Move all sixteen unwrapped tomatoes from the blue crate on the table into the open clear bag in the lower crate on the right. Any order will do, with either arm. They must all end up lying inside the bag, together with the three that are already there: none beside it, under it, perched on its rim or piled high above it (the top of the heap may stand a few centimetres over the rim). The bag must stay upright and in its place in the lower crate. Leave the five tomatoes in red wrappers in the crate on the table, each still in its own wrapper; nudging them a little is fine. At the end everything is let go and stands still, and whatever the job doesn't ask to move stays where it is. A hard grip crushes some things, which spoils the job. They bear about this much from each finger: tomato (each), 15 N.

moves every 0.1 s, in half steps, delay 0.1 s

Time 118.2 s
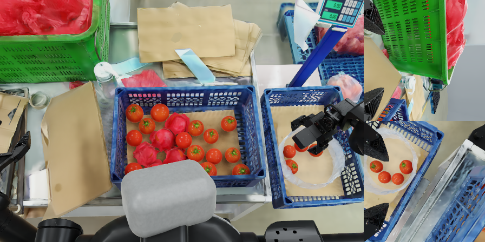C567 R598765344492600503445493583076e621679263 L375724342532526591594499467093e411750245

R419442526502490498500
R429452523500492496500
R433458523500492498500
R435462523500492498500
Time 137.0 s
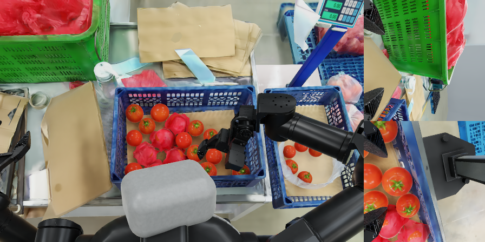C567 R523772320469591474407477528088e607682295 L375724342532526591594499467093e411750245

R491538488
R491534488
R491528488
R494518492
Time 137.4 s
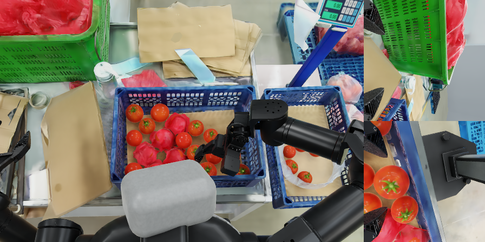C567 R521778318469591473407477528088e606684296 L375724342532526591594499467093e411750245

R496514494498500502495
R496516496500500502495
R496514494500500500495
R494512494500500500494
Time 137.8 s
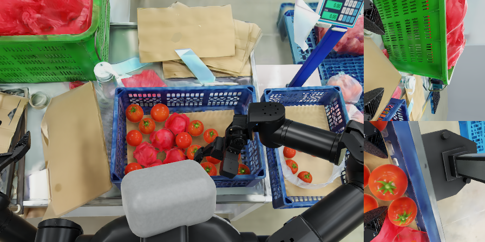C567 R520781317469591473407476528084e605685296 L375724342532526591594499467093e411750245

R494512494500500500494
R496512494498500500494
R496510494498500500494
R496508496500500500494
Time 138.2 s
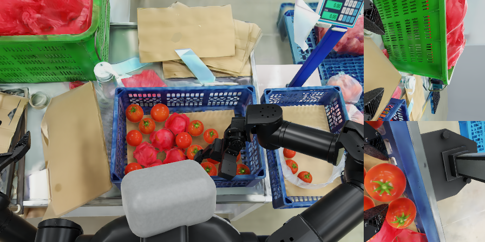C567 R519783317469591473407476528078e605686297 L375724342532526591594499467093e411750245

R498506496500500500494
R498502496500498500494
R498500496500498500494
hold
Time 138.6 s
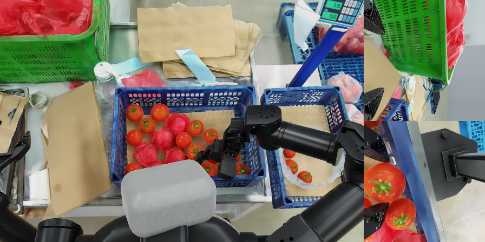C567 R519784316469591473407476528071e605687297 L375724342532526591594499467093e411750245

hold
hold
R496484502
R492468506
R485448515
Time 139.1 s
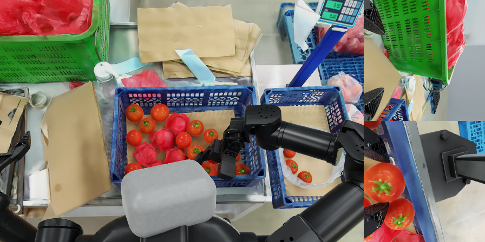C567 R519781316469591472407477528070e605685297 L375724342532526591594499467093e411750245

R483436521
R503416524502506498495
R525402523500510496507
R547398524500518492500
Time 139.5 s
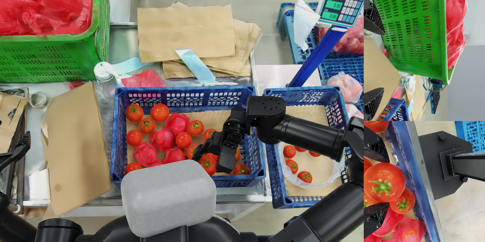C567 R520766319470591472407479531070e607681294 L375724342532526591594499467093e411750245

R559400525502522490500e541476444
R569408523502524490500e539484436
R573418522502524490500
R571438520502522490500
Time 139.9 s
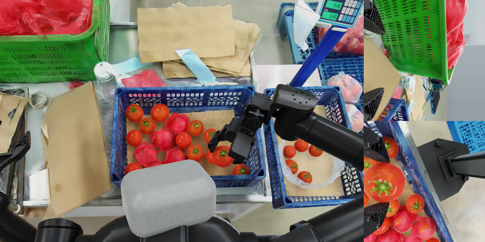C567 R534749323475594476412488546070e614676284 L375724342532526591594499467093e411750245

R563452517502520492500
R563466515500520492500
R563474515500520492500
R567482515502520492500
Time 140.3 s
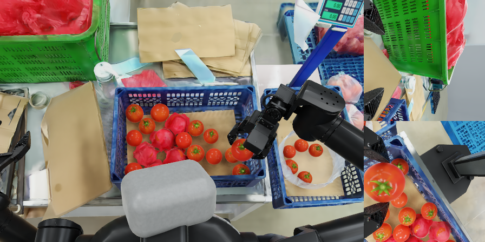C567 R548742325478595480418494557070e618675275 L375724342532526591594499467093e411750245

R569486515502520492500
R571494516502522492500
R571500516502522492500
R571508514502522492500
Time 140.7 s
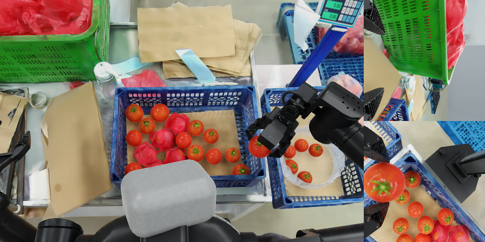C567 R562741327481597484427498568070e620675268 L375724342532526591594499467093e411750245

R571512514502522490500
R570520509500522490500
R568524509500524492500
R566530507502524492500
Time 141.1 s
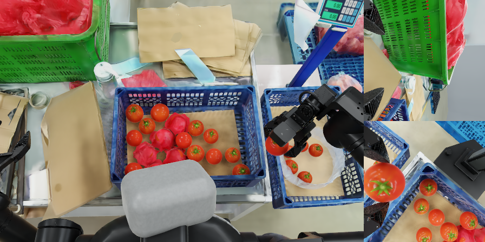C567 R575745330486598487438501579070e622676262 L375724342532526591594499467093e411750245

R566532507502524492500
R564534505500522492500
R564536507502524492500
R560540507502524494500
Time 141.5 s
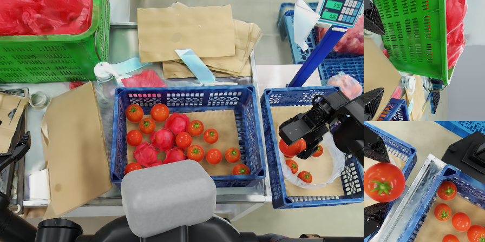C567 R588752332490599491452503587070e622677257 L375724342532526591594499467093e411750245

R560542505502524494500
R560544505502524492500
R560546503502522492500
R556548503502522492500
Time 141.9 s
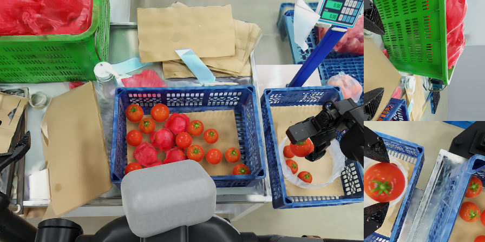C567 R600761333494600495466503594070e623678255 L375724342532526591594499467093e411750245

R556548503504524494500
R554550503504522494500
R556550501502524494500
R552552501502522494500
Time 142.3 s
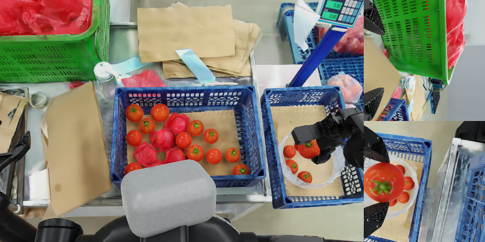C567 R610771334498600499482501598070e623679254 L375724342532526591594499467093e411750245

R550552502504522494500
R550554502504522494500
R550556502504520494500
R546556500502520494500
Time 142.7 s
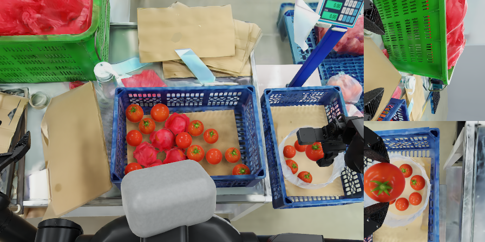C567 R620781335502600503497497600070e622680256 L375724342532526591594499467093e411750245

R546556500502520496500
R544558502504520496500
R548558500504520494500
R544560498502518496500
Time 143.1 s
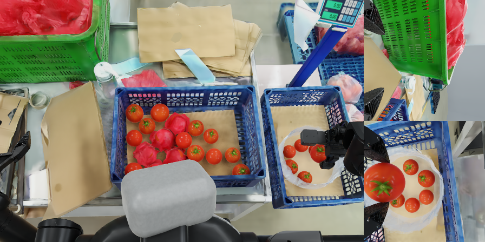C567 R629793336506600506511494599070e622682260 L375724342532526591594499467093e411750245

R542560500504518496500
R544560500504518496500
R542562498502518496500
R542562498502516496500e489534527
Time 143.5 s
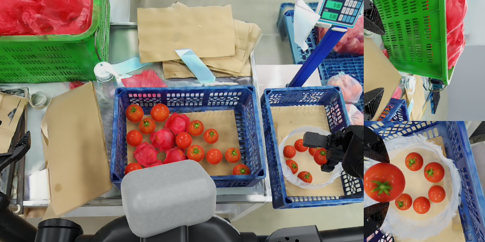C567 R637805337509599508523490597070e620685266 L375724342532526591594499467093e411750245

R538564500504516496500e487540523
R536566498504516496500
R532568498504514498500
R530566501502510498500
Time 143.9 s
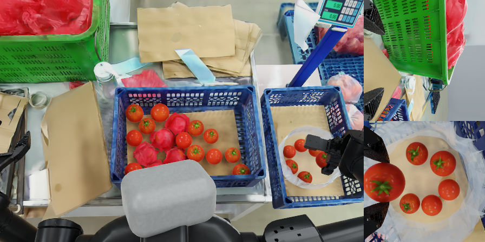C567 R643818338511599511532486594070e617692273 L375724342532526591594499467093e411750245

R530566497
R518540499
R514534499
R512536503
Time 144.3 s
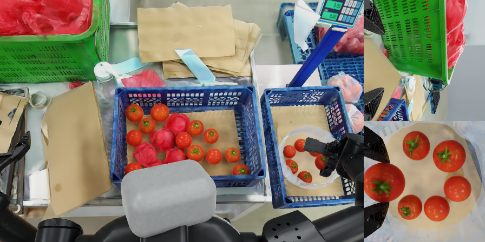C567 R647828338512599510534486593070e612700279 L375724342532526591594499467093e411750245

R508540500
R510528500
R508520502
R506518502
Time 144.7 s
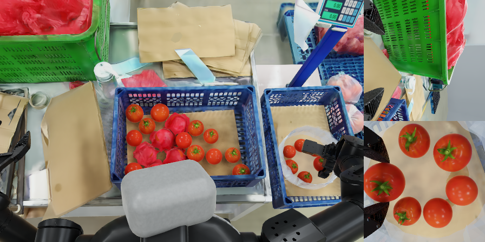C567 R647834338512599510534487593070e608707282 L375724342532526591594499467093e411750245

R506516502
R506514502
R506512502
R504512502
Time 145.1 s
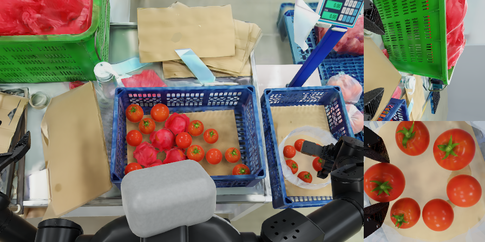C567 R648838339512599510534486593070e605711284 L375724342532526591594499467093e411750245

R506512502
R504506502
R506502500
R504498500
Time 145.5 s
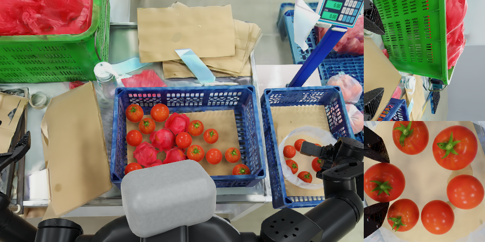C567 R648840339512599510534486593070e602714285 L375724342532526591594499467093e411750245

hold
hold
R506496504
R504498504
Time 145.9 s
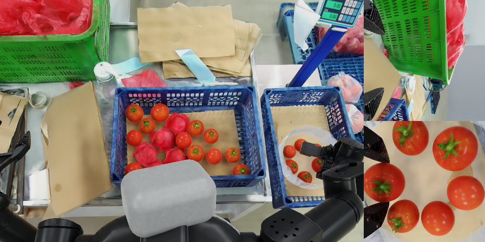C567 R648839338512599510534486593070e602714285 L375724342532526591594499467093e411750245

R502498502
hold
hold
hold
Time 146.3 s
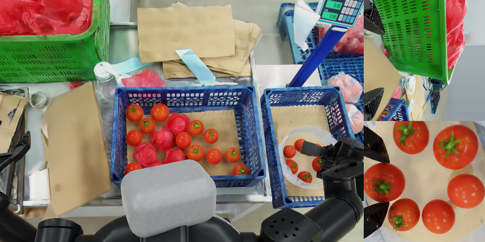C567 R648839339512599510534486593070e602714285 L375724342532526591594499467093e411750245

hold
R502498500502500500514
R500498500502500500510
R498498500500500500507
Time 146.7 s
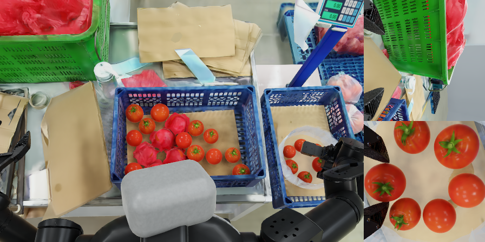C567 R649839339513599511535485593078e603713284 L375724342532526591594499467093e411750245

R494498500
R496486498
R498474496
R496450498
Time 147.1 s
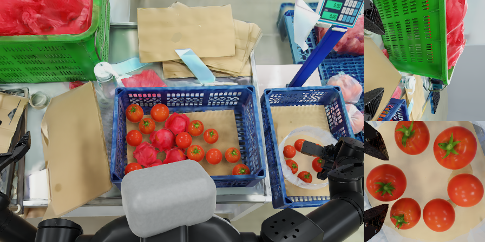C567 R649836338513599510535486593080e607708282 L375724342532526591594499467093e411750245

R490434498
R478412503500494500500
R464402506500488500500
R453394514502484502500
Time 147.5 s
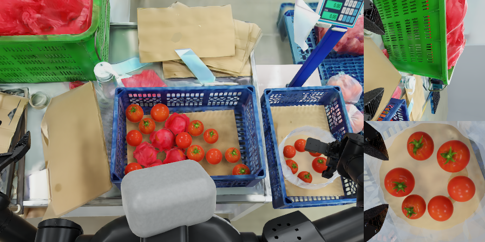C567 R646820338514599509531487594080e615695275 L375724342532526591594499467093e411750245

R453392510500484502500
R451392512502484500500
R451392514502484500500
R454406508502488500500
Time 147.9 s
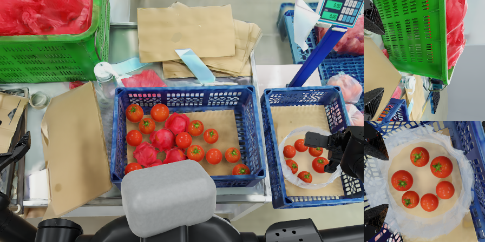C567 R637799338513599509521489597080e621684264 L375724342532526591594499467093e411750245

R462418508502490500500
R468440502502492500500
R478454505
R488476499
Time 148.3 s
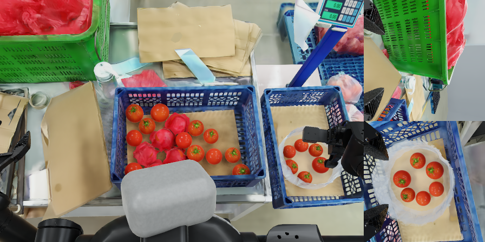C567 R632787338512599510516488598080e622680258 L375724342532526591594499467093e411750245

R494490502
hold
hold
hold
hold
